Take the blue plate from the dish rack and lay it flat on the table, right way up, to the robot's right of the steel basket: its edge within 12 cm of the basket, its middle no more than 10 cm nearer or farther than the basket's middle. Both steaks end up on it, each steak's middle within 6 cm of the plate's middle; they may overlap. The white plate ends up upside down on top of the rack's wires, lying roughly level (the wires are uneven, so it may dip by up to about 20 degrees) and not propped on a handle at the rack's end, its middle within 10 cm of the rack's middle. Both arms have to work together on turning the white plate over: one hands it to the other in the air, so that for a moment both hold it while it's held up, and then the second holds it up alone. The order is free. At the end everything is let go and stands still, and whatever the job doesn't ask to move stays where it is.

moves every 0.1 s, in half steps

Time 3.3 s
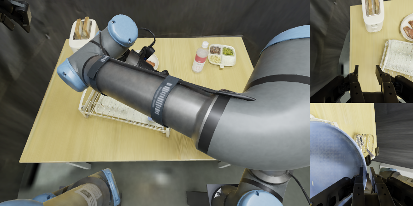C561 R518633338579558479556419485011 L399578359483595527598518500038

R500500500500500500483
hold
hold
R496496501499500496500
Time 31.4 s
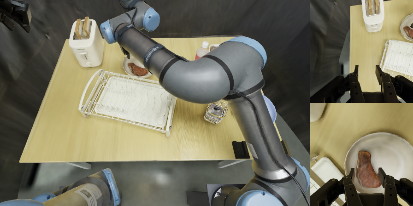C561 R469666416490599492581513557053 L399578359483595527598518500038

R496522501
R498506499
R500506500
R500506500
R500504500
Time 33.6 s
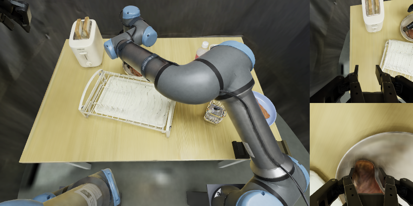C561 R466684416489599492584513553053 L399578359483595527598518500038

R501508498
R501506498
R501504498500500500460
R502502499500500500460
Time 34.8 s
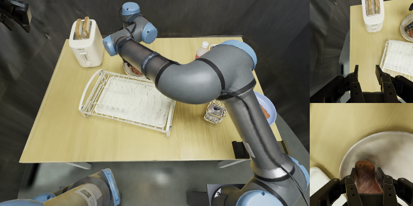C561 R466677415490599491584513553048 L399578359483595527598518500038

R504362499
R509364498
R531382486502502501490
R550400476502506501490
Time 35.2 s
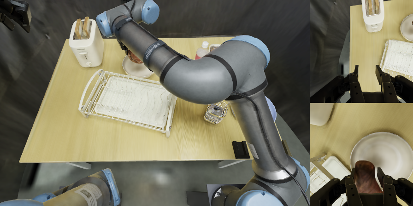C561 R469654414489599492584513552048 L399578359483595527598518500038

R587436455502510501490 L517508507
R608458445502514501490 L531518515498500501500
R631478432502516501490 L571540536495498505500
R633482429500518500490 L596556551492498506500
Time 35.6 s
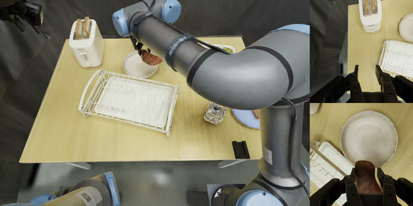C561 R486648405489599493588513546048 L404581362482595526598519501038

R638488428500518500490 L620568562492500508500
R638490428500518500490 L622570562492500508500
R638490428502516501490 L625570565492500508500
R638490426502516501490 L625570565492500506500
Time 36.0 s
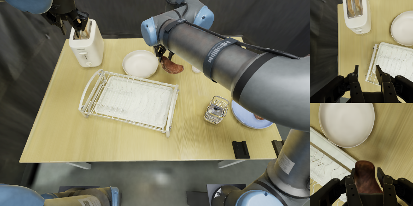C561 R515647390488599494593513535048 L429595375476595520597524500038

R638490428502518501490 L623570565490500506500
R639492430500518500490 L625570565490500508500
R639494432500518500490 L623572565490498508500
R643496433500516500490 L625572565492500508500
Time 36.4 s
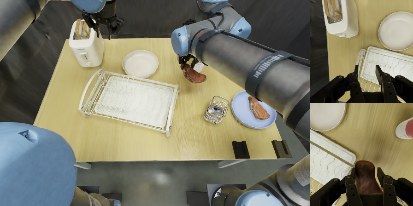C561 R540646377488599495596513524048 L452608387472595514596528498038

R642496435502516501490 L624572563492500508500
R643498438502516501490 L626572563490500508500
R643500439502518499490 L626572563490498508500
R644502442501518498490 L625572565490498508500
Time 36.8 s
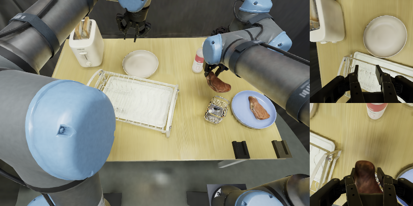C561 R567646366487599497598513513048 L475621399467594508594533497038

R646502444500518500490 L624574563492500508500
R646502444500516500490 L619578559492500506500
R642506443500516500490 L606586552493500504500
R639510445500516500490 L593592546493500504500
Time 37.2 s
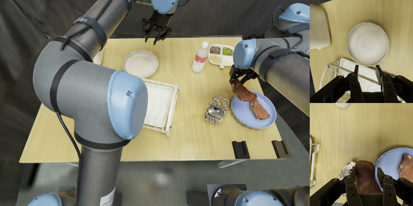C561 R593647356487599498599513502048 L496635410464593503593536496038

R616532453500514500490 L573604536495500503500
R595552462502510501490 L562612531
R561586475 L546620523
R542606482 L542624520
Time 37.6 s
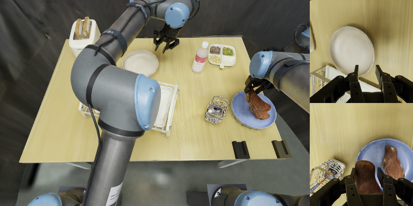C561 R609655350487599500599513497048 L506653415463593502593537495038

R520598489 L530604512
R515578492 L524584511
R507540496 L511542505
R503518497 L506520502
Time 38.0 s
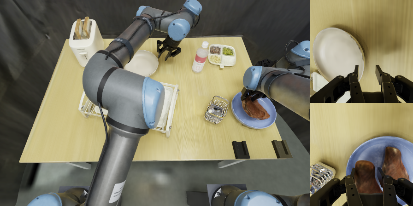C561 R612671348487599500599513497048 L510669417463593502593537495038

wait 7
R502506501500502500490
R501512502500504500490
R501530504500506500490 L494508498
R499544504498508499490 L488516497
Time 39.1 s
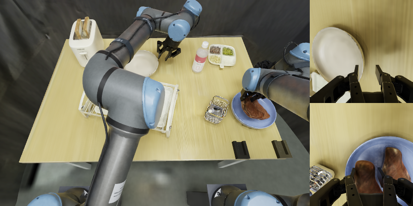C561 R612674349487599500599513494048 L510670417463593502593537495038

R499548502 L477536494499500502495
R500542500 L469546494499500502495
R500532500 L471550494499500502493
R501526498 L477540500
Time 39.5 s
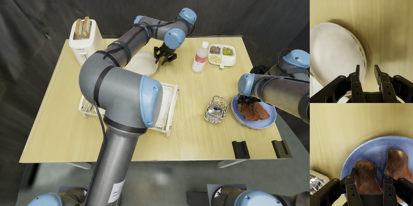C561 R612681349487599500599513492048 L505678415462593502592538495032

R501518498 L485528502
R501514498 L487522503
R500508500500500500514 L494514500500500500469
R500504500500500500509 L496506501500500500469
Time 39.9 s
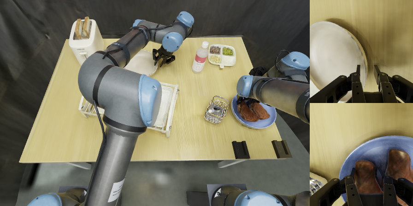C561 R612682349487599500599513492049 L504681416462593502592538495022

R500502500500500500509 L498502499500500500470
R501502498500500500507 L498502499500500500486
L500504500498500499493
L500504500498500499493
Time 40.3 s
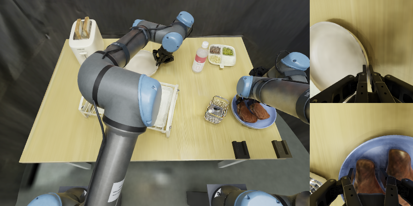C561 R612683349487599500599513492057 L504681416463593502593538495007

L498504499498500499493
L498504499
L498504499
L498504499
L498504499
R499482502 L498490499
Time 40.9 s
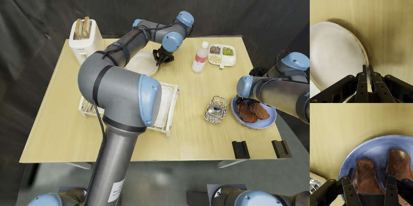C561 R612683348487599500599513492057 L504681416463593502593537495007

R499466502 L498474499
R499422502 L498436499
R499394502 L499400502
R491370504501504502500 L496382501504496495493
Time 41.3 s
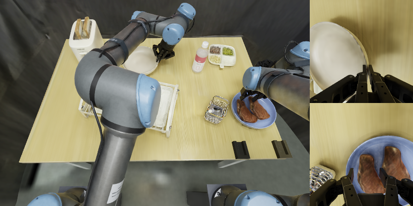C561 R612669349487599500599513492057 L504670415463593501593537495007

R484370506501506504500 L492384498506492491493
R456376509501516511500 L483392493511484484493
R438384514502524515500 L480400490512478480493
R406398518504536524500 L473410486516470471493
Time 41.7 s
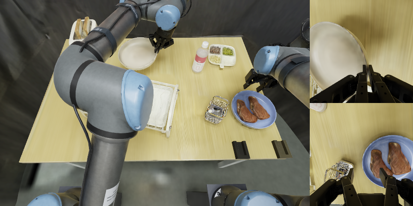C561 R604647350480598502596520481057 L501651414472596504596527507007

R390404522505544526500 L471418484519466468493
R373412524506550531500 L465428478523460461493
R371412525506550533500 L463430477526458457493
R369416522505550535495 L461432477527456455493
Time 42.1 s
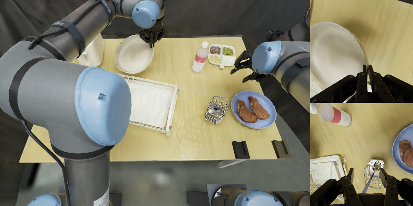C561 R581631355464592515580538454057 L495639410495599514594500533007

R369414522504550532495 L460432479527456455493
R369416522504552532494 L460434479527454455493
R369414524504552532500 L458434478527454455493
R369416522503552534500 L461432477527456455493
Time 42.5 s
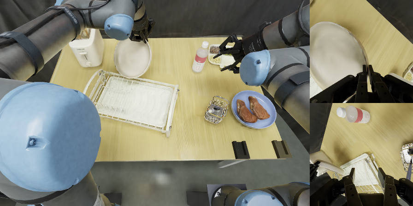C561 R557615359453583531551554433051 L488627405516593532576468556007

R371414523504550532500 L458432478525456455493
R371416523506550533500 L458432478525456455493
R371414523506552533500 L458432478525454455493
R371416523506552533500 L459432476526454457493
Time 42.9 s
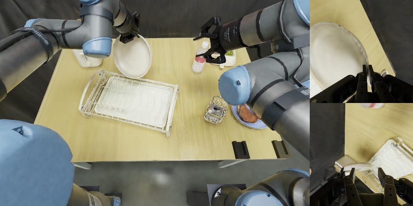C561 R534600364450571549515563424051 L481616401529580553545440566007

R373416524504550532500 L459432476526454457493
R373416524504550532495 L458434478527456455493
R373412524503550534495 L458434478527456455493
R381426528504548530494 L456434478527456455493
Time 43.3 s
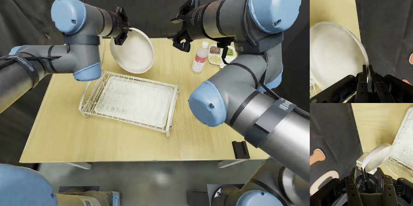C561 R511585369456560566477564427046 L473604397531561573506422562007

R389440534505542528500 L456432478527456455493
R412478549504528518500 L454432477527456455494
R430506560501516513500 L456432478525456455494
R456528556501506504500 L464444482520464464494
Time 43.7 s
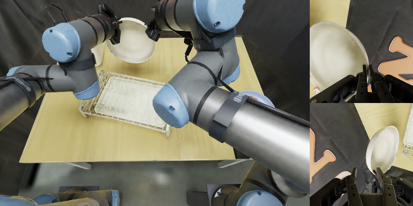C561 R495581378462555574458562433045 L465592393522540589468417545007

R469528545 L473458486516472473494
R487516524 L488478492508486488494
R495504511 L495488496504494495494
L500496500
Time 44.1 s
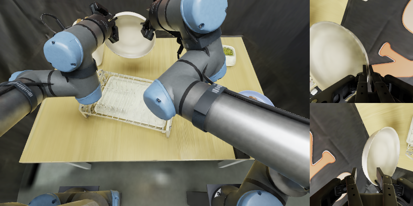C561 R492584382462554575457562434045 L462589391517534593457418538007

L500496500
L500496500
L500496500
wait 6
R498504506
R495508511
R490520528498498499500
R485530539
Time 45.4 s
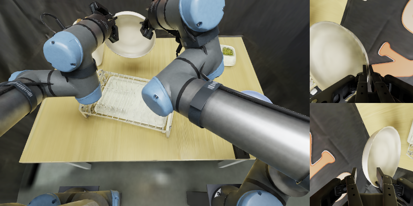C561 R491586385461554574458561433045 L462588391517533593457418537007

R483536547498496499495
R482534543498498499495
R484530537498498499492
R483526533
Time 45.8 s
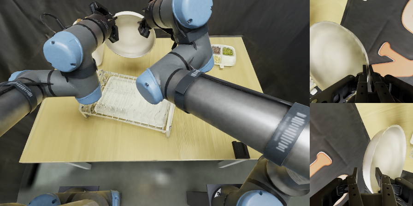C561 R489591392460555573459561432040 L462588391517533593457418537007

R487520525
R491514518
R496508507500500500463
R499504502500500500463
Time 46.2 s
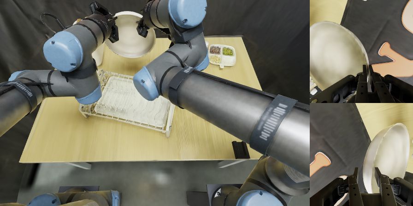C561 R487593395460555573459561432030 L462588391517533593457418537007

R500502500500500500463
R500504500500500500477
R500504500500500500485
R500504500500500500485
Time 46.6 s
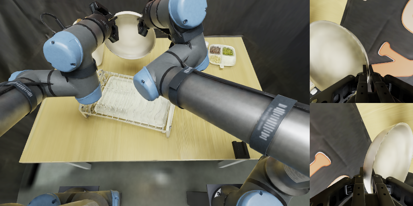C561 R487593395460555573459561432016 L463588391517533593457418537006

R500502500500500500485
hold
L499502502500500500524
L499502502500500500524
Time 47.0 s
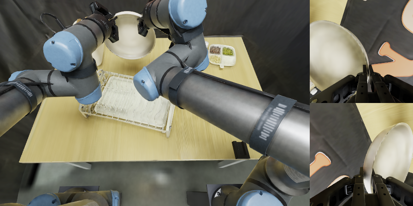C561 R487594395460555573459561432016 L463588391517533593457418537012

L499500502500500500524
L499502502500500500512
L497498489
L494492476
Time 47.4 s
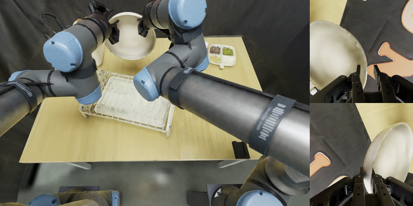C561 R487594395460555573459561432015 L462588390517533593457418537030

L489480441
L485472417
L471470407494502500500
L461474415487504501500
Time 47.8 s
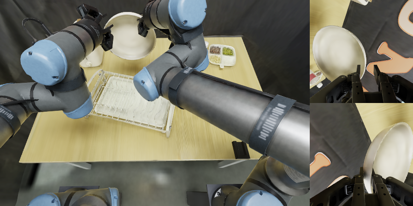C561 R487594395460555573459561432015 L458583376518535592457419539030

L444484433475508501506
L435494443468510502506
L423496454462512502509
L421496456462514502500
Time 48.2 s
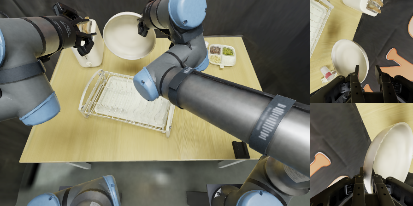C561 R487594395460555573459561432015 L446582366523554581462428558037

L418496459462514502507
L418498457462514502500
L435498466468510502506
L451498474475508501500
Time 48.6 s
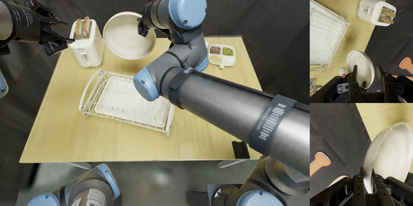C561 R487594395460555573459561432015 L433582359528569566467442574043

L476500487487504501500
L489502495
hold
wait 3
R490504491505498495490
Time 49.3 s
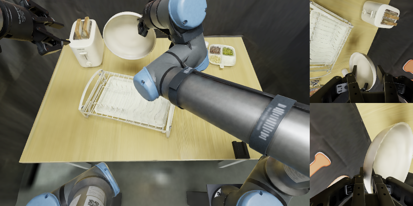C561 R487593395460555574459561432015 L430582358529573562469446578045

R482506483512496493490
R457516461528488483490
R442522447539482478490
R425528432547478471490
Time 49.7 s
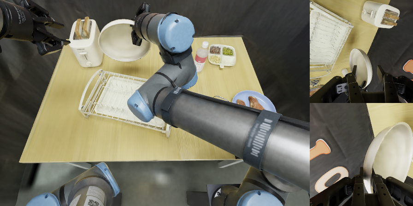C561 R478595388459544580471577443015 L430582358529573562469446578045

R425530432547478471490
R424530429550478470490
R424532429550478470490
R431540435545480473490
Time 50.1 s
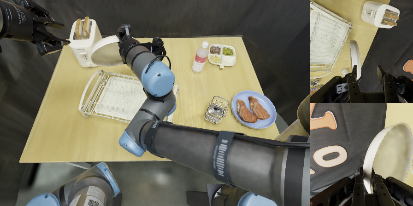C561 R464600375454525585493594468015 L430582358529573562469446578045

R437546443540482476490
R455560459528488481490
R465572468521490485490
R484570483511496491490
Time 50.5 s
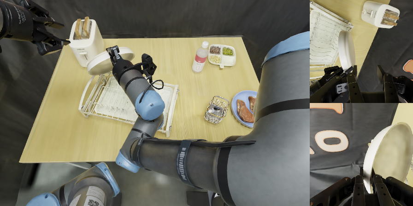C561 R456609368449515585506599485015 L430582358529573562469446578045

R492562492505498495490
R501536498
R500518500
R500504500
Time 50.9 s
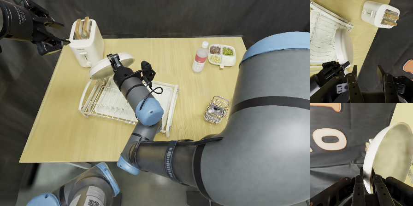C561 R456615367449515585507599487015 L430582358529573562469446578045

R500504500
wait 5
R494514498500498500490
R488526499500496500490
R486526498
R489516501
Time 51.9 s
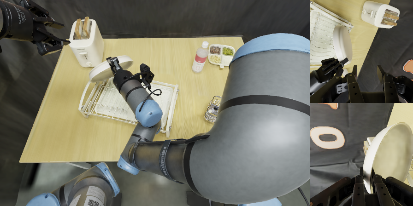C561 R454619367447515584507599487015 L430582358529573562469446578045

R500510494500502500490
R508510488499504498490
R514516479497504495490
R516520478495502495490
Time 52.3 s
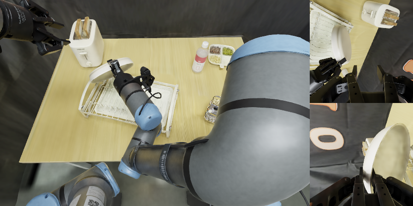C561 R455621364449516585508599486017 L430582358529573562469446578045

R518524472493500494490
R519528468493500494483
R520532466493500494481
R519532468493500496480
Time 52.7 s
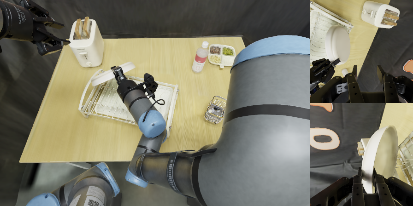C561 R459626359450521584511598482022 L430582358529573562469446578045

R519534470491500495479
R517536469491500495477
R516538471493500494476
R516538471493500494475
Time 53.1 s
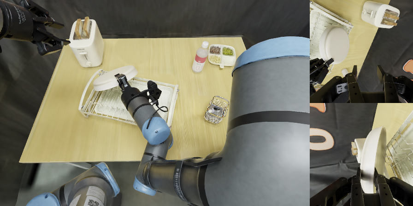C561 R462632353451526583513596477027 L430582358529573562469446578045

R516538473493500494474
R516542473491500495473
R513540476489500493508
R512540478488500492507
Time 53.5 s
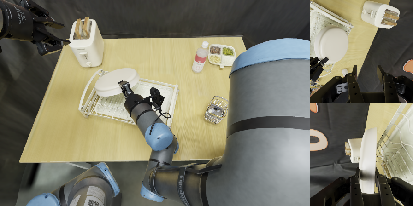C561 R465639349452533581516594472032 L430582358529573562469446578045

R509538482488498491515
R509538484488498492514
R508536488488500492521
R507534489487500494511
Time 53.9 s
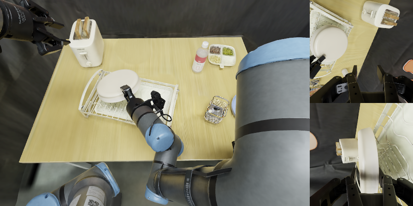C561 R466646346453542578521591464050 L430582358529573562469446578045

R505534491486500492519
R504536493484500491511
R504536495482500489511
R503538497484500491500
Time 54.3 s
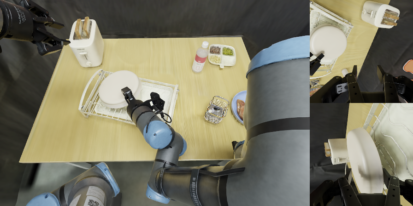C561 R467653345456552573527585455066 L430582358529573562469446578045

R501536496486500492500
R502534499486500492500
R501532498486500492500
R500528500488500492500
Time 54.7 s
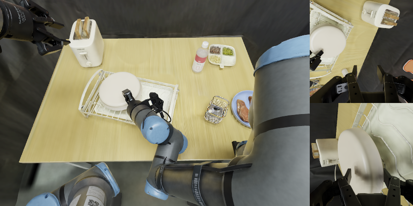C561 R468659344459561568531579448067 L430582358529573562469446578045

R500522500491500495500
R500516500493500496500
R500510500
hold
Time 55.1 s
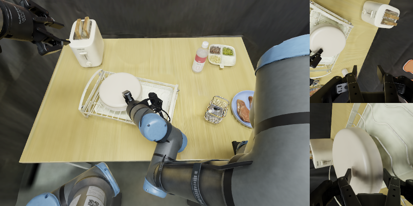C561 R467662344461565565533576444067 L430582358529573562469446578045

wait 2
R503498497
R504496493
R511488482
R515484475
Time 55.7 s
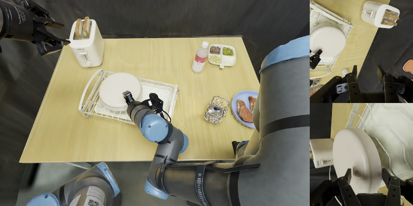C561 R469661342461565565533576444067 L430582358529573562469446578045

R520472466
R522466465
R523436461
R526418459
